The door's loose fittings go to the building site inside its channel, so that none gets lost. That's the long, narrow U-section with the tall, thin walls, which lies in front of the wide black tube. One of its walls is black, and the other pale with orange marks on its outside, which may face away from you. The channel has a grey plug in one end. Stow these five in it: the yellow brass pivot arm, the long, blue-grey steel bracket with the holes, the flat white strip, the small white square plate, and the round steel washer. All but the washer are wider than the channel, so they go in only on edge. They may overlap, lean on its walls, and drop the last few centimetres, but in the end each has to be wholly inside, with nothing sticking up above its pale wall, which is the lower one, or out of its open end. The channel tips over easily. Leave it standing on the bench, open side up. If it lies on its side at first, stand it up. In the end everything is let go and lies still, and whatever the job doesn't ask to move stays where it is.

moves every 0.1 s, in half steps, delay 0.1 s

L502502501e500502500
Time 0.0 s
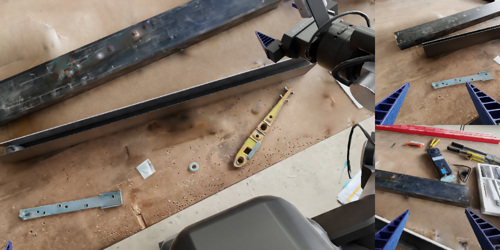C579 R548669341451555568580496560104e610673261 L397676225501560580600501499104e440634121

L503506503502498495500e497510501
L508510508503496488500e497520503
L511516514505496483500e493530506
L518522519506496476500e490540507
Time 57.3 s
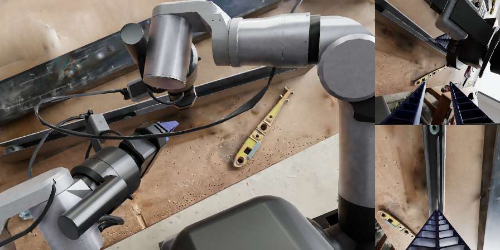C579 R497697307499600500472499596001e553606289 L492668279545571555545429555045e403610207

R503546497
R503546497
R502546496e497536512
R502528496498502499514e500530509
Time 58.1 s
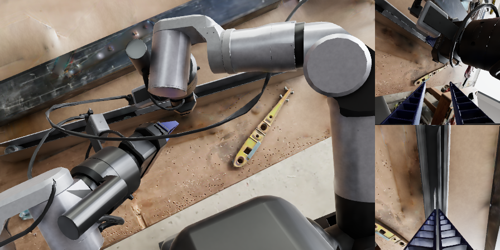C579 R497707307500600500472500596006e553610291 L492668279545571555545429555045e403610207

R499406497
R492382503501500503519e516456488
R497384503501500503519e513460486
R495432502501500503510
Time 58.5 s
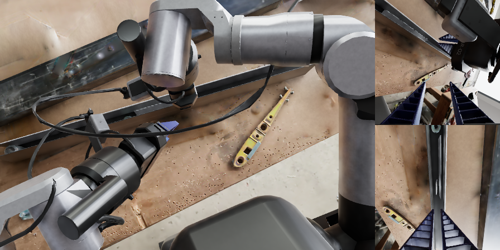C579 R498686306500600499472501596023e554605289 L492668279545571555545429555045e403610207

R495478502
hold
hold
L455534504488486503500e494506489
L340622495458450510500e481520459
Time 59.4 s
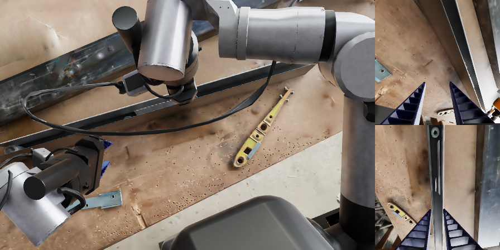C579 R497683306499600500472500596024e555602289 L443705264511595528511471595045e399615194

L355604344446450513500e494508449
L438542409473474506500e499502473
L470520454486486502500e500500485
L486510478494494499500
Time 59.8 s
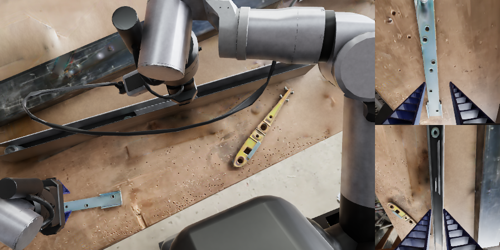C579 R497683306499600500472500596024e555602289 L421720238500600500485500599045e398617186

hold
hold
hold
hold
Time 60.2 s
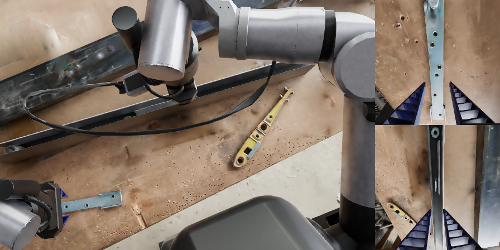C579 R497683306499600500472500596024e555602289 L421720238500600500485500599045e398617186

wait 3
L500502500
L500504500
L498506499
L499508497
L502510496
L503508499
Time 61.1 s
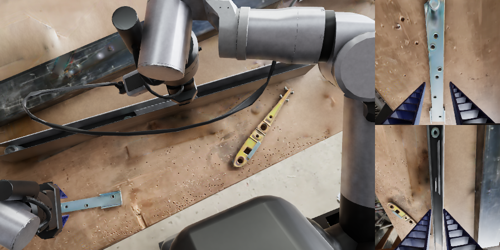C579 R497683306499600500472500596024e555602289 L421722238500600500485500599045e398617186

L501508498
L501508498
L501508498
L503508499
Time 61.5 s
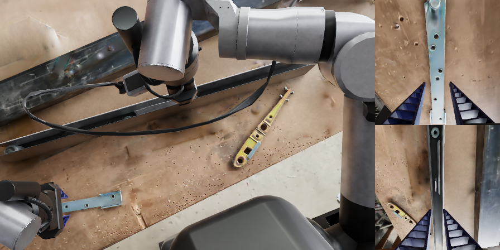C579 R497683306499600500472500596024e555602289 L421723238500600500485500599045e397618186

L501510498
L501510498
L501508498
L503508499
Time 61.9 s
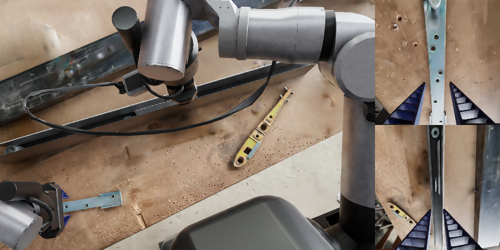C579 R497683306499600500472500596024e555602289 L421724238500600500485500599045e397618186

L501508498
L501508498
L500500500
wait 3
L500500500500500500460
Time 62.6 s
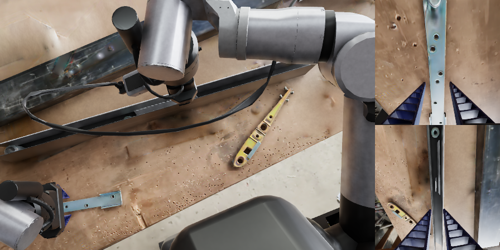C579 R497683306499600500472500596024e555602289 L421725238500600500485500599045e397618187

L500500500500500500460
L500500500500500500470
L502500501500500500474
L502500501500500500474
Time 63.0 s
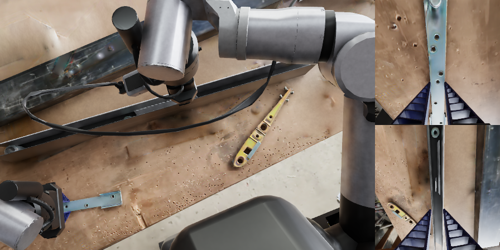C579 R497683306499600500472500596024e555602289 L421725238500600500485500599026e398617185

L500500500500500500474
L500454500
L500408500
L498386510
L499386508
L499386508
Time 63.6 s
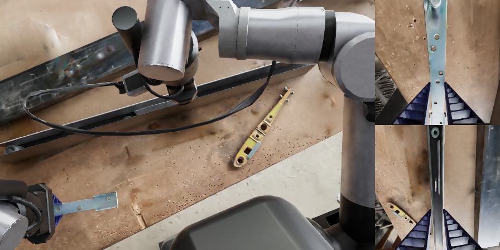C579 R497683306499600500472500596024e555602289 L421704237501600499485502599026e399612180

L498388505
L497434507
L497480507
hold
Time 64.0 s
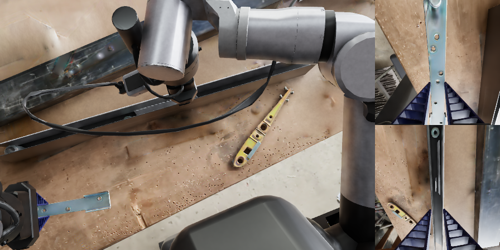C579 R497683306499600500472500596024e555602289 L421690238500600500485500599026e400609177

hold
L505502513504506502490e499502508
L524512550511524505490e493510536
L559526594524548506490e486526570
L609532625535566500490e486548590
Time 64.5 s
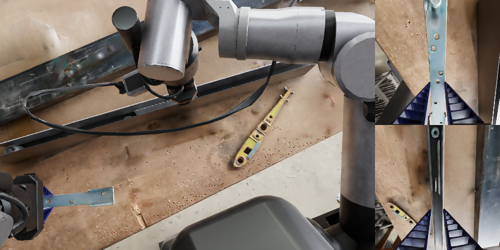C579 R497683306499600500472500596024e555602289 L426693249497600509503491600026e400613185

L663524636544572489490e489572598
L705500630553570475490e496594592
L716470609557562466490e506606575
L698442581556548463490e511604553
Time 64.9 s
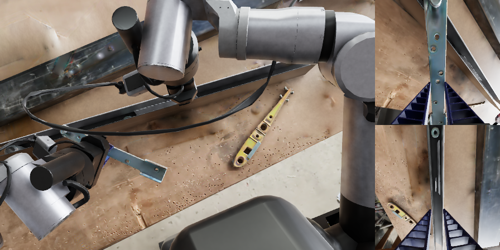C579 R497683306499600500472500596024e555602289 L466693277524588542545452575026e399628202

L651432554546532466490e516588533
L588448528528518475490e511556516
L531478509511506490490e505522504
L507494503
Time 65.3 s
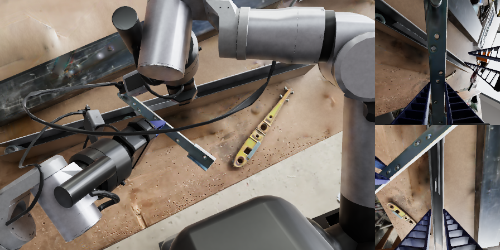C579 R497683306499600500472500596024e555602289 L486683284545571554545429554026e401641208

L502496501
hold
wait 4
R502506490492508503500e507506503
R503514464476526509500e523518512
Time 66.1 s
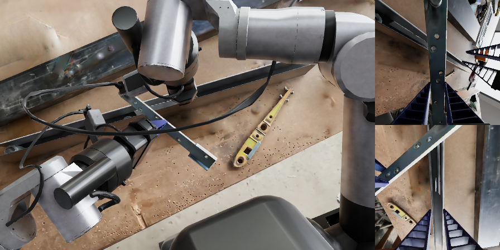C579 R497684305499600498474502597024e557604289 L487683284545570555545429554026e401642208

R505520439456550515500e546534520
R503514420440566517500e564546524
R500498421432574516500e574552520
R494478434431576513500e578550513
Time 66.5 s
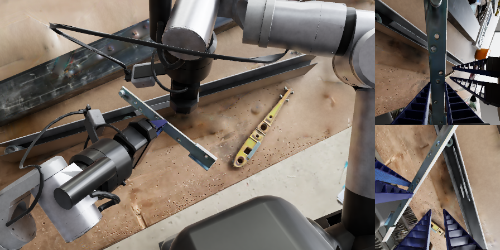C579 R497685289478590463517541590024e567611292 L487683284545570555545429554026e401642208

R496466455436570506500e574544507
R497466472448554503500e558534502
R499478488468532503500e536520498
R502492496488512501500e516508498
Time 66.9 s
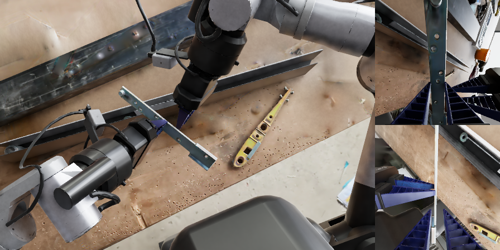C579 R495678283456571445545570555024e578617294 L487683284545570555545429554026e401642208

R500500500
hold
hold
hold
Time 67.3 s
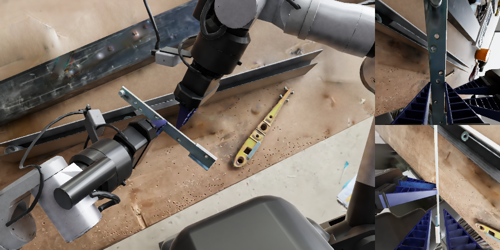C579 R495678283455571445545571554024e579618294 L487683284545570555545429554026e401642208

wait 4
R496510494
R490518487
R489522480
R490520483
R497512488500498500476
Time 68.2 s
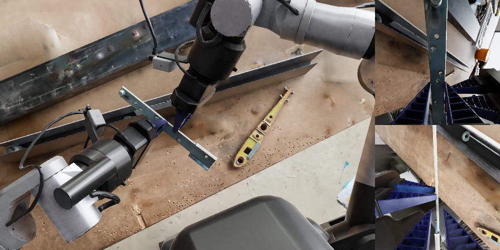C579 R493682280455571446545571554024e579619294 L487683284545570555545429554026e401642208

R501504494500498500476
R503502499500500500490
R501500498
R501502498
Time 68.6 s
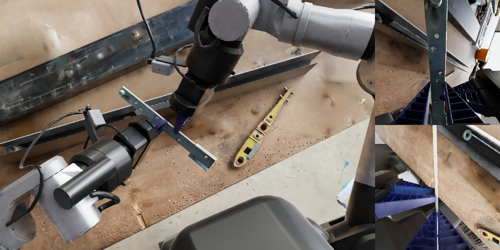C579 R493682280455571446545571555004e579620294 L487683284545570555545429554026e401642208

R502502496
R501502498 L500500500500500500518
R501500498 L498498499500500500518
L492490492499500502515
L487484485
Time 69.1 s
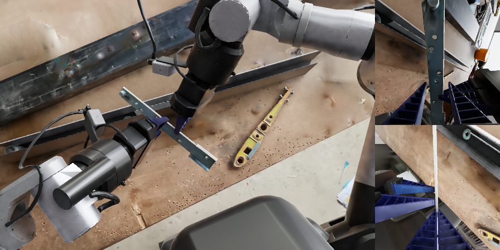C579 R493683279455571446545571554004e579620294 L486682284545571554545429554043e400641207

L487480485
L488480484
L488480484
L487484485
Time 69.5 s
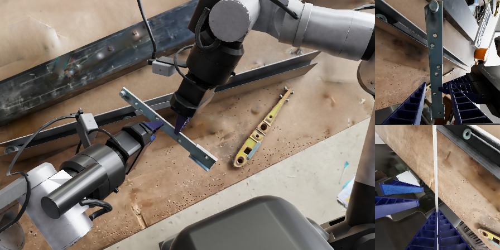C579 R493683279455571446545571554004e579619294 L483677281545571554545429554043e398635202

R520468524 L470458465500500500488
R540436548 L455432445498500499488
R523452543 L468454468502498501493
R502486516 L490490493
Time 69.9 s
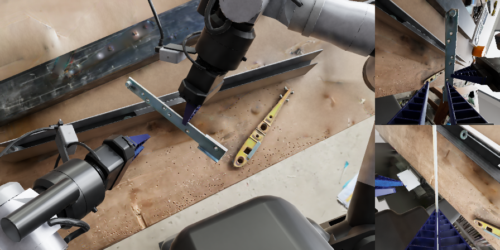C579 R498674285455571446545571554004e581617293 L477667273545570555545429554032e397627192

L500504496
hold
hold
R506506505504496500497e500500500
R523520517515488500497e505496498
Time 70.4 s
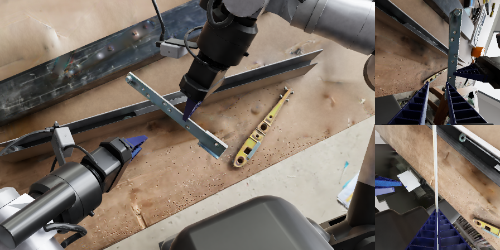C579 R498675286456571446544570556004e581617293 L477668273545570555545429554032e396625190

R546536534529480500497e516490494
R570548549541470496497e526484492
R589552561548462495497e532482488
R600548571551454494497e535482485
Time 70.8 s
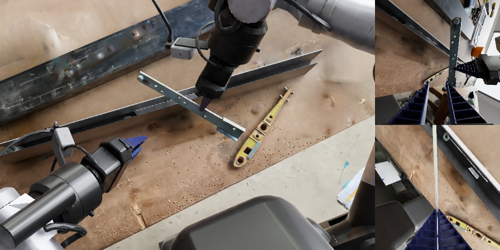C579 R512684296467586460529549582004e585614291 L477668273545570555545429554032e396625190

R609544579551450490497e535482485
R609532579549448484497e533482484
R606522578543448482497e531484483
R594510570537450481497e529486484
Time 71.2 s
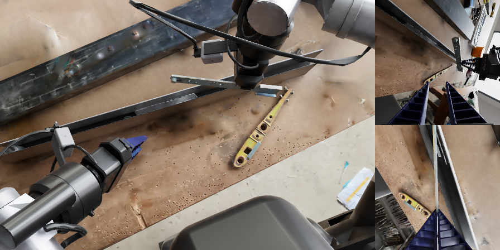C579 R535692313487598485495515599004e592611288 L477668273545570555545429554032e396625190

R582504561530460483497e526490485
R562498543522470486497e521492487
R537498525511482490497e512494492
R514500508503494497497e503498497
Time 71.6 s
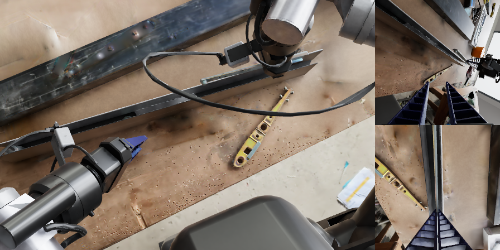C579 R548692323500600499472501596004e596609286 L477668273545570555545429554032e396625190

R505500504
hold
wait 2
R504520502503500488497
R504540502507500479497
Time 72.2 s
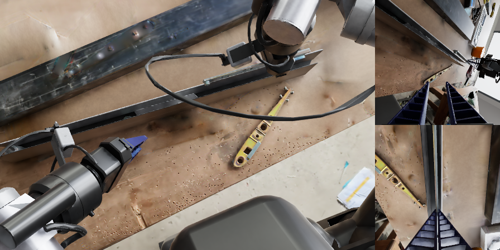C579 R549693324503600501473500596004e595610287 L477668273545570555545429554032e396625190

R498550495506498476497
R502550496506498476497
R504550495504500476497
R504550495504500476497
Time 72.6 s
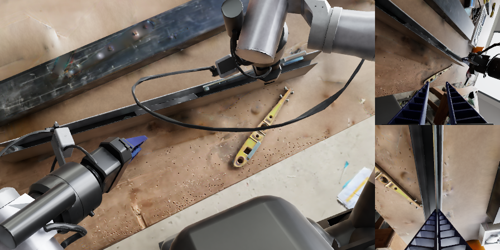C579 R548703323520598506472500596004e586612290 L477668273545570555545429554032e396625190

R503528499504500486514
R503508499500500496506
hold
hold
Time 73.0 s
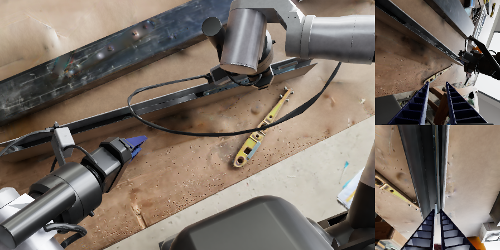C579 R549707323525596507472500596009e582613292 L477668273545570555545429554032e396625190

R501454498
R501406498
R495382506504500502539
R498384504502500501539
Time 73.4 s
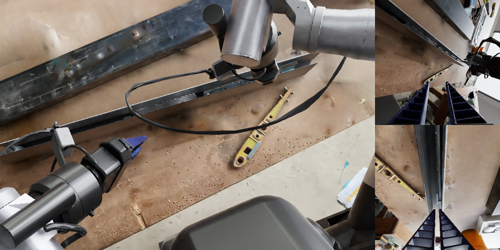C579 R549691323526596507472501596023e583609290 L477668273545570555545429554032e396625190

R498432504502500501525
R498482505502500501506
R500502500
hold
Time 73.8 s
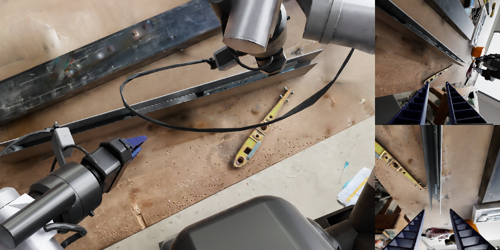C579 R548683323526596508472500596047e585605288 L477668273545570555545429554032e396625190

hold
R504508495499496502500e509504500
R510526483497484503500e528510497
R515544465493470506500e550518491
R518554449491460509500e563522486
R518552440491460509500e565520481
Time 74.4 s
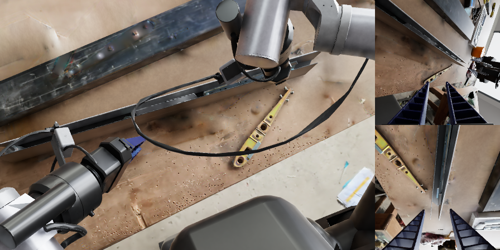C579 R551690317520598509454501589047e591607287 L477668273545570555545429554032e396625190

R513540442492464508500e552516482
R504524460495476506500e534510487
R501510483498492504500e514504493
R500502496
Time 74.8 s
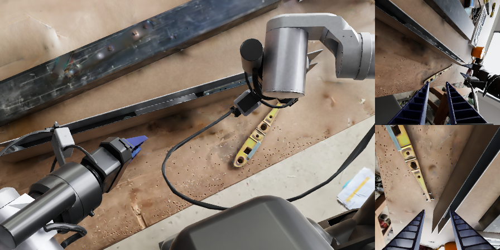C579 R553696309514599508439502579047e600610284 L477668273545570555545429554032e396625190

hold
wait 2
R501516494499496502500e504502500
R501552474498486505500e512510497
R504590441492474508500e520518494
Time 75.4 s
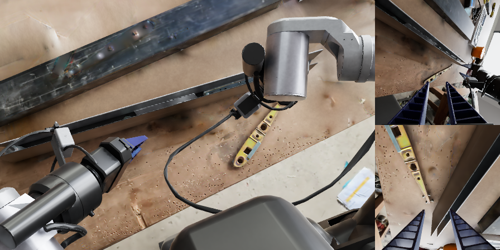C579 R552700308511599509436500576047e601611283 L477668273545570555545429554032e396625190

R503604405485468513500e526520492
R498588392482470516500e525518489
R500554417484480511500e516512494
R502522461492492503500e505506498
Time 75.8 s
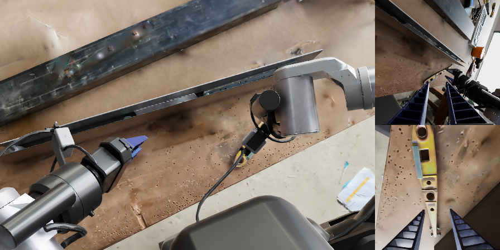C579 R551717290500600500422500562047e605613282 L477668273545571555545429554032e396625190

R502504490
hold
hold
hold
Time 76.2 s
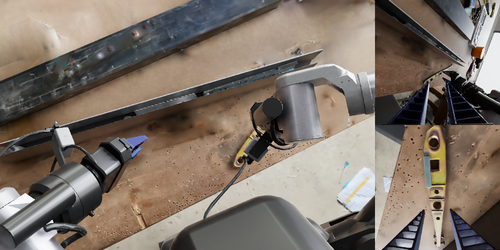C579 R552718289500600500421500562047e606614282 L477668273545571555545429554032e396625190

hold
R502512501
R502524501
R503530499
R501530498
R501518498500502500460
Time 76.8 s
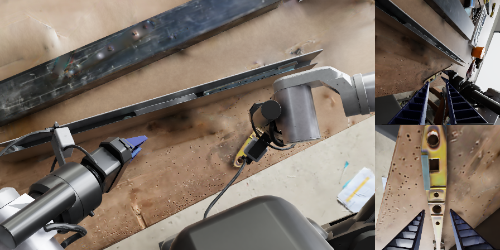C579 R552723289500600500421500561047e605616283 L477668273545571555545429554032e396625190

R501506498500500500460
R501502498500500500468
R501502498500500500470
R501502498500500500470
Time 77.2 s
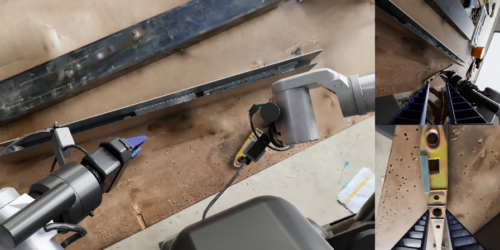C579 R552724289500600500421500562030e605616283 L477668273545571555545429554032e396625190

R501502498498500499470
R501454498
R501408498
R491386511505498502490
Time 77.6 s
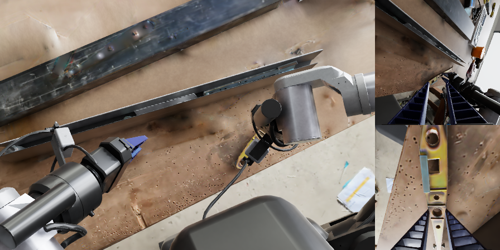C579 R553715288501600498422502562030e607613281 L477668273545571555545429554032e396625190

R492386508
R494386508
R494386508
R493432510
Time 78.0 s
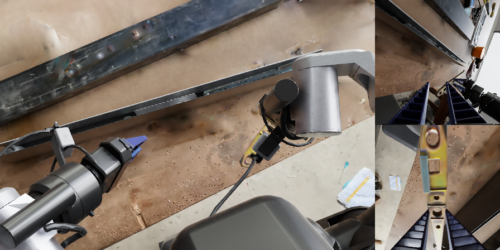C579 R553692287501600498421502562030e611606274 L477668273545571555545429554032e396625190

R493478510
R498496504
R498496504
hold
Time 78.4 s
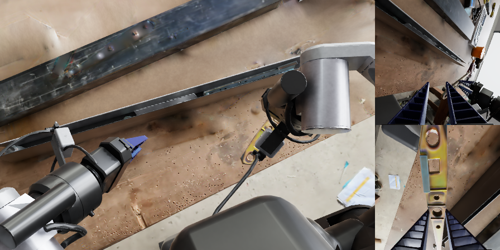C579 R552689288501600500421500562030e611604273 L477668273545571555545429554032e396625190

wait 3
R496500498497504501490e497500501
R488504492488516501490e489500510
R473506486479534504490e477502523
R460506482470548504490e466504531
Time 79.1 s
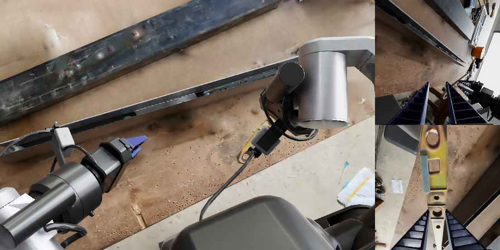C579 R549689287498600492430504571030e608604276 L477668273545571555545429554032e396625190

R448506479462560501490e455506537
R432504481457570498490e446510542
R419498486453576497490e440514541
R407492493452578494490e438516540
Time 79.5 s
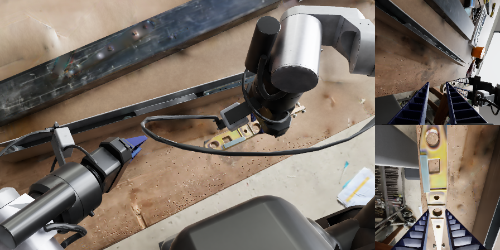C579 R535689282487593464473531591030e598606283 L477668273545571555545429554032e396625190

R400490504453578492490e435518537
R396488513456576491490e438520531
R399488521458570490490e440522526
R408488525462560492490e445522521
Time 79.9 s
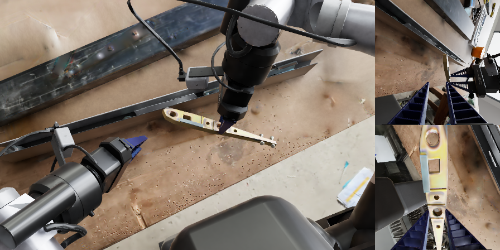C579 R512685283467579448524560576030e586610290 L477668273545571555545429554032e396625190

R422490527468548492490e453520516
R442492522476536494490e465516511
R466498513486522496490e480510506
R487502505495508498490e493504501
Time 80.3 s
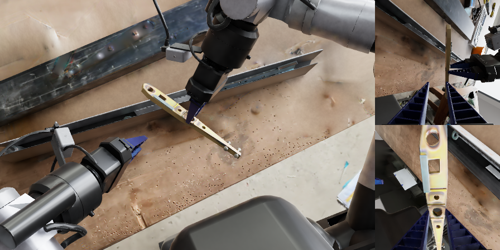C579 R500683288455571446545570555030e578612292 L477668273545571555545429554032e396625190

hold
hold
hold
hold
